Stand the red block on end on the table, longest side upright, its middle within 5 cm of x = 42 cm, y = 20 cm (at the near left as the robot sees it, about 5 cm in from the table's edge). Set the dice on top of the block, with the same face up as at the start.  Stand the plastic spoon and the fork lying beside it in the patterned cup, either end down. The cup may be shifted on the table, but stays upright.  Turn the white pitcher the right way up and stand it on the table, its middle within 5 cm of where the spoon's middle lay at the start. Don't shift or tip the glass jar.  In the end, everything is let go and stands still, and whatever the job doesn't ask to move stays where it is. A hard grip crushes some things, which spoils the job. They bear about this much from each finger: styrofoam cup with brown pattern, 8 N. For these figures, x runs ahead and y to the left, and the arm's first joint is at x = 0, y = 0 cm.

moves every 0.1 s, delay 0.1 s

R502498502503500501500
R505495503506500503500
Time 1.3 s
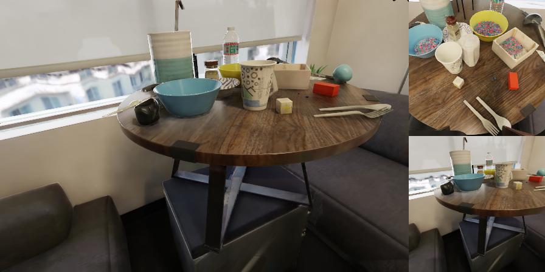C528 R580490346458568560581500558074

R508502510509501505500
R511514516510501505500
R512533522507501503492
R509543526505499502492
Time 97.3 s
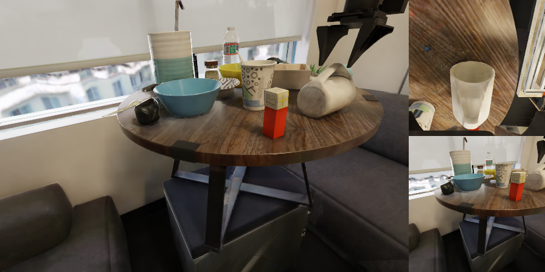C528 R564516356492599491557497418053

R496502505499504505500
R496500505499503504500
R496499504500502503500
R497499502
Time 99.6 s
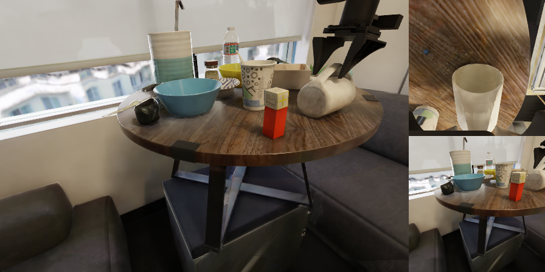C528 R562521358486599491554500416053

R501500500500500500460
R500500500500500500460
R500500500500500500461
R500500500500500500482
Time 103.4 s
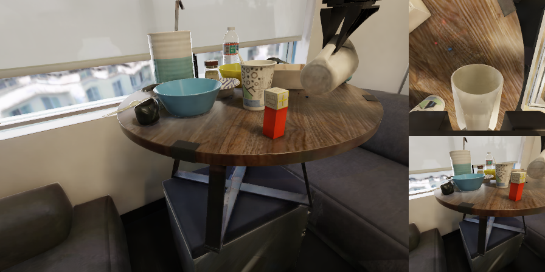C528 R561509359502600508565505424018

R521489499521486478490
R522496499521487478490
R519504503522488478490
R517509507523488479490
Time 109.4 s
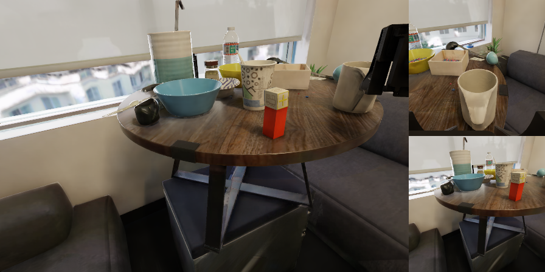C528 R580527344521516597598501479052

R501505499498500497500
R501505500498500497500
R501505500498500498500
R500504500
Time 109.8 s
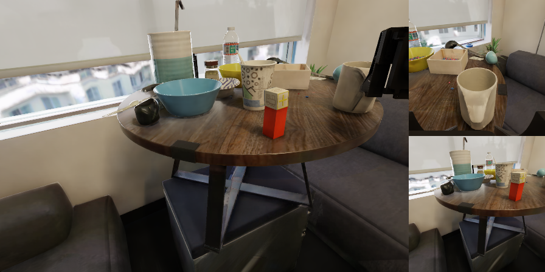C528 R581528344521516596598500479052

R500503500
R499502500
R498501501
R498500501
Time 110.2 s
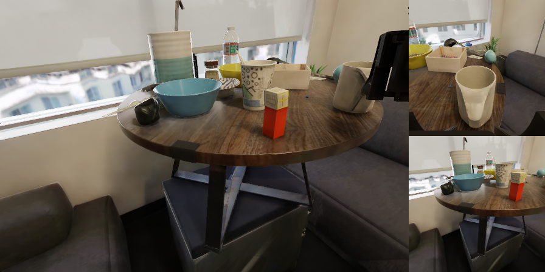C528 R581529344522517596598497479052

R498500501
hold
hold
hold
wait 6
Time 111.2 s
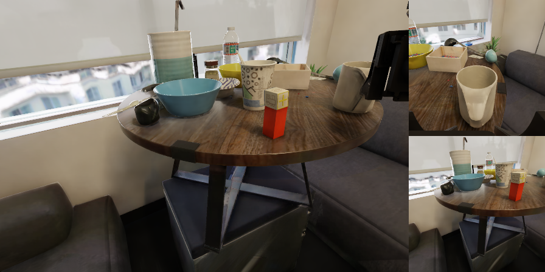C528 R581529344521517596598498479052

hold
hold
hold
hold
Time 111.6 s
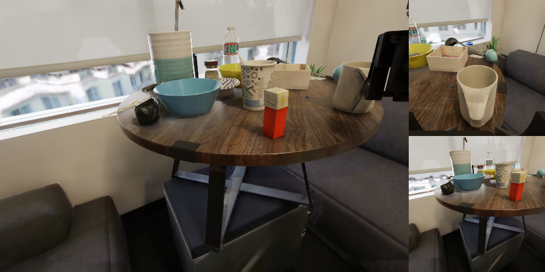C528 R581529344521517596598498479052

hold
hold
hold
hold
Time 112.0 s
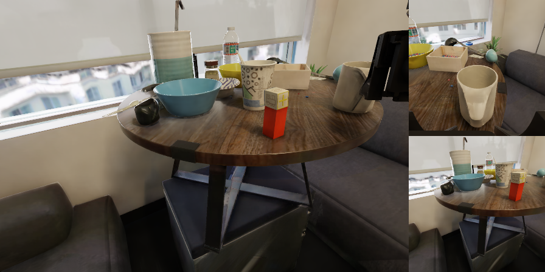C528 R581529344521517596598498479052

done
